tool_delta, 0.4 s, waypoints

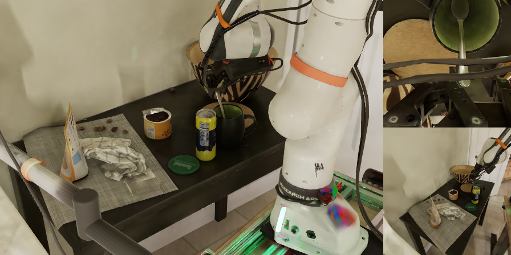R 74 703 1341, -17 95 26, -85 -1 -53, 39. Camera 855, 0 52 85, 100 0 0

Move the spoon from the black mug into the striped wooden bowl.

R496497521500500498501
